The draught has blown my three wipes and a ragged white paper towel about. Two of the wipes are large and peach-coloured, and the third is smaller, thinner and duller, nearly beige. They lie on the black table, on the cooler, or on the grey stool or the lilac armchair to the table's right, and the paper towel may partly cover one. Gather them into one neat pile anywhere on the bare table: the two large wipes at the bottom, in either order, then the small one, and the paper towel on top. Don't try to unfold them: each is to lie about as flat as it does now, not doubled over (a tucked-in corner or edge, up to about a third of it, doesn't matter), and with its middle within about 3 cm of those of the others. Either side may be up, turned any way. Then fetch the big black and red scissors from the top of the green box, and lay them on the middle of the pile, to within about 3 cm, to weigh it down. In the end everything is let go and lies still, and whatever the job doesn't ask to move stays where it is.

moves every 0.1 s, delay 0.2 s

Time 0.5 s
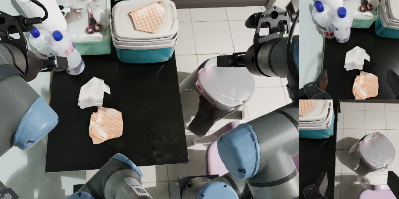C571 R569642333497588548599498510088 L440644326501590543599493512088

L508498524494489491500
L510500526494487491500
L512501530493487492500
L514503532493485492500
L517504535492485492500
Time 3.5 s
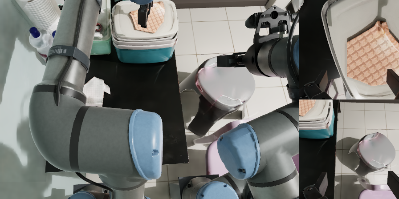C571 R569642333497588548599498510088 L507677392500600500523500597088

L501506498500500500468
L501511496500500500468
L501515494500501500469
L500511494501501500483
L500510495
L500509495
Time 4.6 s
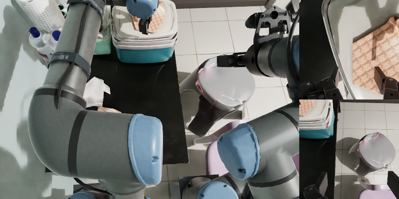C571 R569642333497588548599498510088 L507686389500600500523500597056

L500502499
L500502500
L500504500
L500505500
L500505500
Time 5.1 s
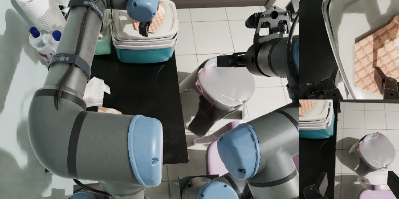C571 R569642333497588548599498510088 L507688388500600500523500597056

L500505500
L500504499
L500503499
L500502499499501500460
L500501500500501500460
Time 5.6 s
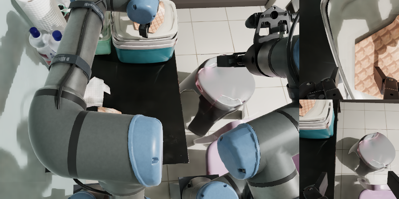C571 R569642333497588548599498510088 L507690388500600500523500597056

L500501500500501500460
L500501500500501500460
L500501499499501500473
L500501499500500500485
L500501500500500500491
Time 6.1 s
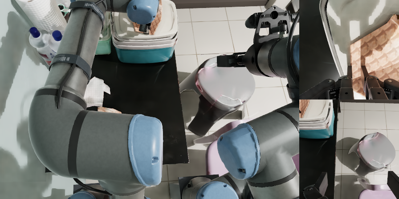C571 R569642333497588548599498510088 L507691388500600500524500597012

L500500500500500500491
L500495500500500500491
L500490500
L500491500
L500493500
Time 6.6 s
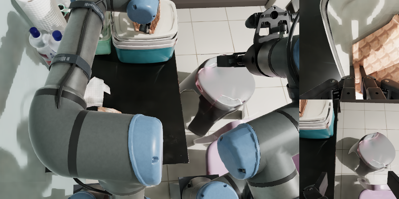C571 R569642333497588548599498510088 L507690388500600500524500597009

L500497500
L500498500
hold
hold
hold
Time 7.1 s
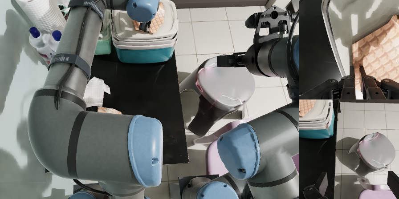C571 R569642333497588548599498510088 L507689388500600500524500597009

L493487499500501500492
L477457492500504500492
L456420482500508500492
L446399469500510500492
L449403463500509500492
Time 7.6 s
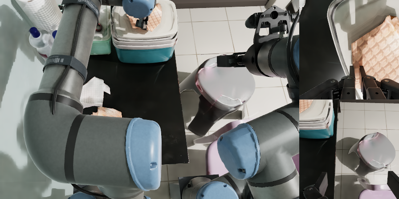C571 R569642333497588548599498510088 L503679386500600500527500596009

L464432469500506500492
L483468484500503500492
L495493496
hold
hold
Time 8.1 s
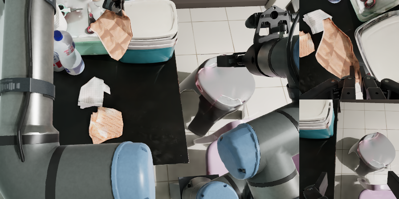C571 R569642333497588548599498510088 L486648374500600500536500593009

hold
hold
hold
hold
L502502497500502500492
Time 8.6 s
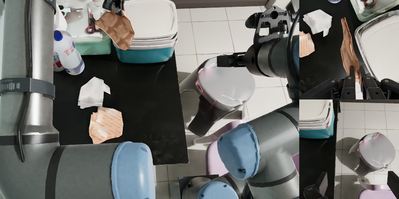C571 R569642333497588548599498510088 L486648374500600500537500593009

L507505489500506500492
L514510476500513500492
L521516462500520500492
L525523450500526500492
L527529440500530500492
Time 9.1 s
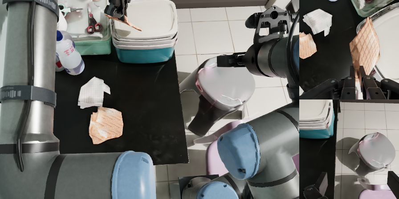C571 R569642333497588548599498510088 L489651369500600500546500589009

L527535431500533500492
L526541425500535500492
L523546421500536500492
L520550421501536500492
L515552422501535500492
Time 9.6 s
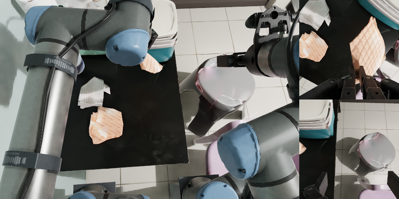C571 R569642333497588548599498510088 L502666340500600499583500556009

L511551427500532500492
L507547435500529500492
L505541446500524500492
L503533459500519500492
L501521474500511500492
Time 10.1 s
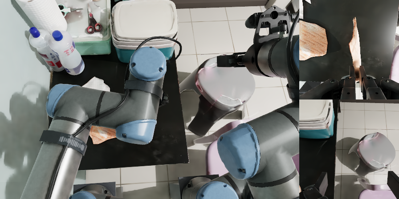C571 R569642333497588548599498510088 L508689307500600500600500508009

L500509489500505500492
L500502497
hold
hold
hold
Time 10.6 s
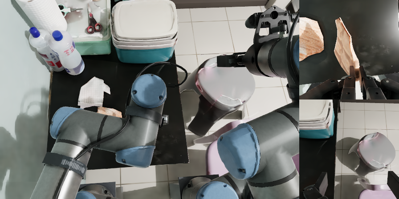C571 R569642333497588548599498510088 L508696298500600500600500494009

hold
hold
L496503503
L485512512
L469524523
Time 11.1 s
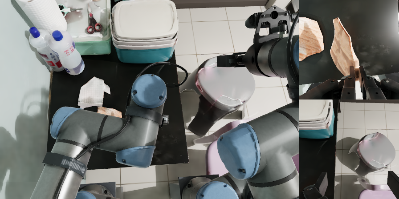C571 R569642333497588548599498510088 L508696298500600500600500494009

L451536530
L437543530
L426548526
L422550518
L422549508
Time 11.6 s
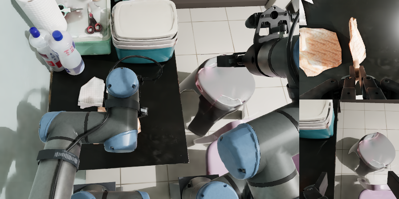C571 R569642333497588548599498510088 L493707307500600500600500494009

L428544499
L439537493
L454528491
L472518492
L488508496
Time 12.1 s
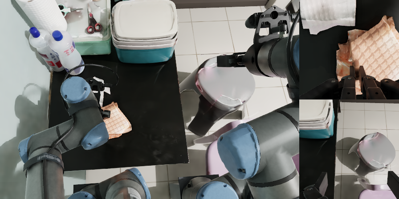C571 R569642333497588548599498510088 L459728310500600500600500494009

L497502498
hold
hold
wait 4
L499500500500500500540
L498500501500500500540
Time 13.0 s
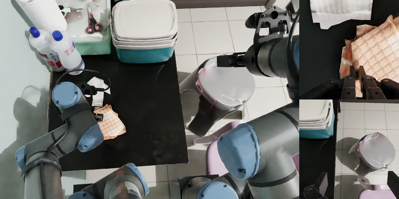C571 R569642333497588548599498510088 L452732308500600500600500494009

L498495501500500500540
L498489501500500500537
L498483501500500500526
L498486501501500500515
L499492501
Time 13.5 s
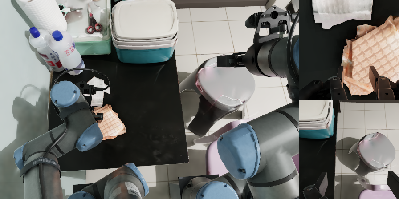C571 R569642333497588548599498510088 L451730308500600499600500494047

L499498500
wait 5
L498496504
L493483513501499503500
L487464527503498505500
L482443539505497508500
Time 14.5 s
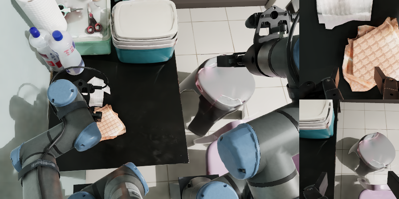C571 R569642333497588548599498510088 L451726309500600500600500494056

L480425548507497509500
L481408552508496510500
L485394552510495510500
L490383549511494511500
L496376542513494511500
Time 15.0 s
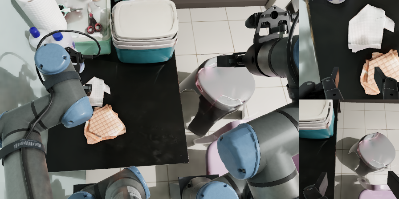C571 R569642333497588548599498510088 L442695328487599509599514499056

L502375532513494510500
L507377522514494508500
L510386512513495507500
L511398504512495505500
L511416499510496504500
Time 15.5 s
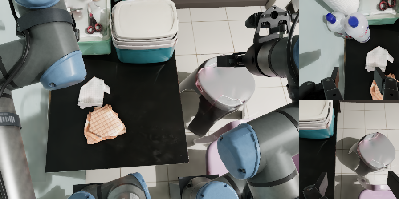C571 R569642333497588548599498510088 L442639344470591527595528512056

L509436497508497503500
L506462497505498502500
L503483498503499501500
L501497500
hold
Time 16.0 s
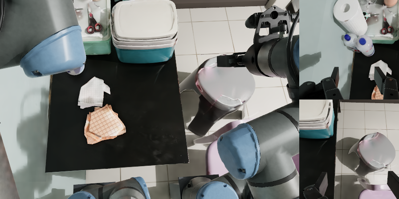C571 R569642333497588548599498510088 L445608343463585537593531521056

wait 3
R502505503499502500500
R509519512498508502500
R522541523495518504500
R538566530492527506500
R554587530490535508500
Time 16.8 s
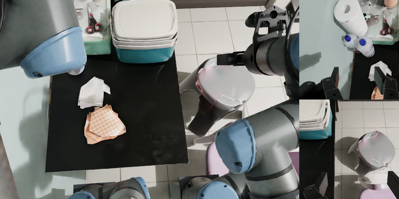C571 R571646335498589546600500504088 L446607343463585537593531521056

R570606521489541509500
R584620505489547510500
R592629482489550511500
R560584481493533508500
R557583465493533508500
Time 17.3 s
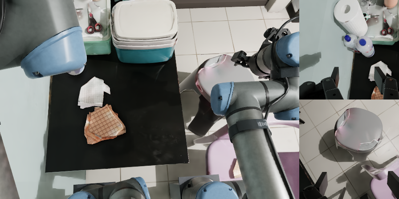C571 R600690344509595529583508445088 L446607343463585537593531521056

R559591447493538508500
R552582450493533507500
R539572442494532507500
R533572431494534508500
R535590405493543509500
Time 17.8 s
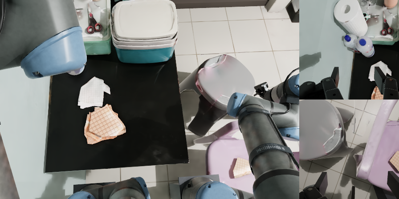C571 R627730326509599512540508409088 L446607343463585537593531521056

R519569417494535508500
R508549435496527506500
R503529459497517504500
R500512482499508501500
R499503496
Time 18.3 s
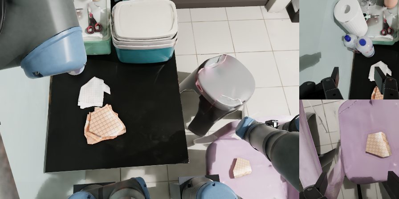C571 R638760293501600501488501401088 L446607343463585537593531521056

hold
hold
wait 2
R501504499
R502513499
R504527498500501500500
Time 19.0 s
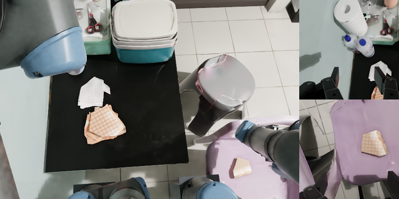C571 R638762290500600500484500401088 L446607343463585537593531521056

R505540496
R504550492500503500500
R502556487500503500500
R499558483500504500500
R496556479499503501500
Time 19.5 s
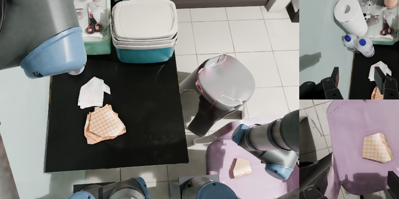C571 R639777289500600500482500402088 L446607343463585537593531521056

R493552478499503501500
R492544479
R492534482500502500500
R495520488
R498509494
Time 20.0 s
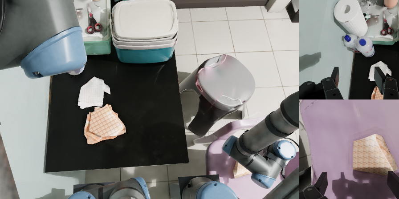C571 R637800280500600500477500403088 L446607343463585537593531521056

R500502498
hold
hold
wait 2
R501506502500501500469
R503511503500501500469
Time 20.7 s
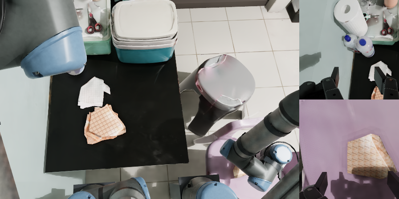C571 R636804277500600500476500403088 L446607343463585537593531521056

R504515504500501500470
R504514504500500500486
R503513503
R503512503
R502511503
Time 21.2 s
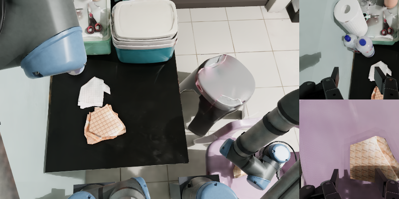C571 R638809279500600500475499403056 L446607343463585537593531521056

R502510503501501500500
R502508502
R502508502
R502505502
R501505501
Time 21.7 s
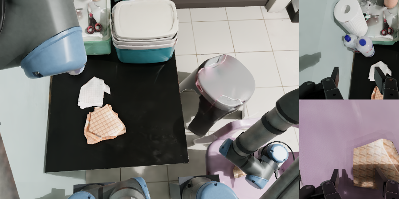C571 R639814280500600500475500403056 L446607343463585537593531521056

R500505501
R500506500
R500505501
R500505501
R500505501
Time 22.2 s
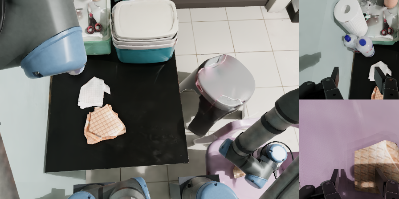C571 R639816280500600500475500403056 L446607343463585537593531521056

R499504500
R500502500
R500501500500500500460
R500501501500500500460
R499501501500500500460
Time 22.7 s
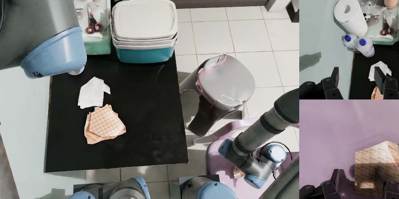C571 R639818280500600500475500403056 L446607343463585537593531521056

R499501501500500500461
R500501500500500500476
R500501500499500500485
R499501499499500500492
R499500499500500500492
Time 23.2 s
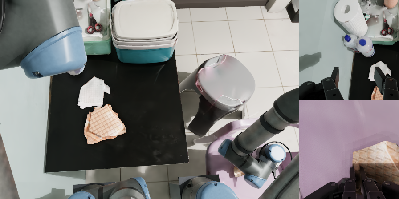C571 R639818280500600501475500403008 L446607343463585537593531521056

R499495500500500500492
R499490500
R500491500
R501495500
hold
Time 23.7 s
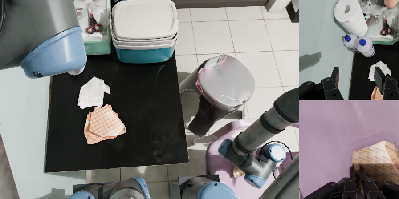C571 R639817280500600500475500403009 L446607343463585537593531521056

hold
hold
R501497502
R502492504
R504484508
R506475512
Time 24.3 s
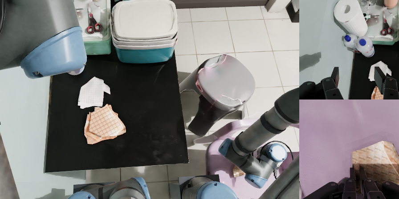C571 R639816280500600500475500403009 L446607343463585537593531521056

R507466515
R507458516
R506452516
R504446515500501500492
R501441513
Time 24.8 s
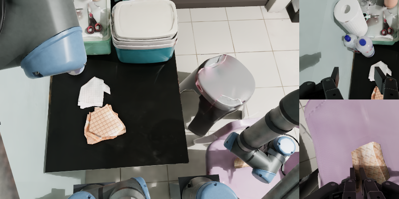C571 R641802286500600500475500403009 L446607343463585537593531521056

R498438510
R495437506
R491437501501501500492
R487438496
R484440492
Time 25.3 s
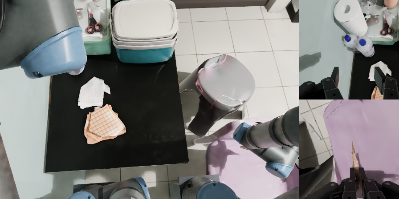C571 R641775290500600499474499404009 L446607343463585537593531521056

R482444488
R480449484
R479455482500501500492
R478461480
R479467480
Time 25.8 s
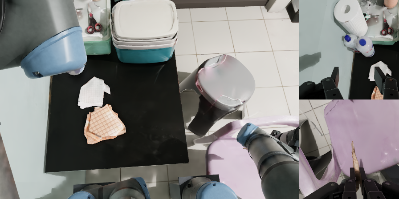C571 R633749284500600500473500404009 L446607343463585537593531521056

R481473480
R484478483
R486484485
R489489489
R493494493
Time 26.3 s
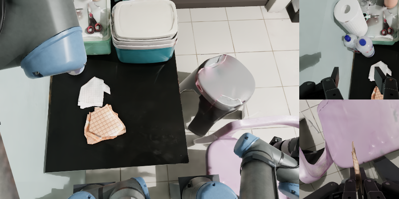C571 R626736276500600500472500404009 L446607343463585537593531521056

R497497497
R499500499
hold
hold
hold
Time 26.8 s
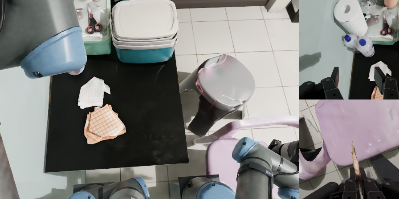C571 R623733273500600500472500404009 L446607343463585537593531521056

hold
hold
hold
R500499503
R498497511500495500492
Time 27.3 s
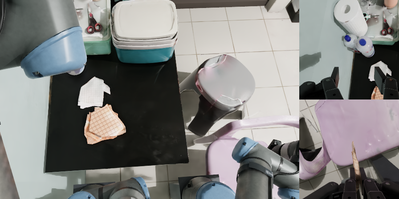C571 R623733273500600500472500404009 L446607343463585537593531521056

R495494523500489500492
R490491535500481500492
R485488545500476500492
R478486554500470500492
R470484561500466500492
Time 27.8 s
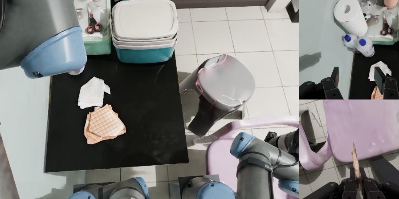C571 R621732279500600500483500401009 L446607343463585537593531521056

R460482565500462500492
R449481567500459500492
R437480567500456500492
R426479565501454500492
R416478559501453500492
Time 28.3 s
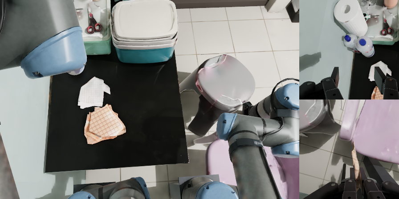C571 R602724309500600499544500410009 L446607343463585537593531521056

R408479551500452500492
R401479541500452500492
R397480531500453500492
R395480519500455500492
R397482508500457500492
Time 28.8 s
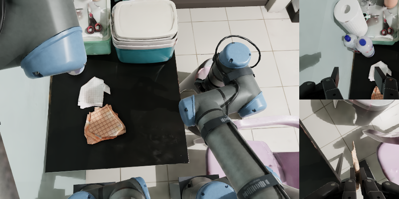C571 R566715331500600500591500458009 L446607343463585537593531521056

R401482499500460500492
R409484491500463500492
R418486486500467500492
R430489483500471500492
R443490483500477500492
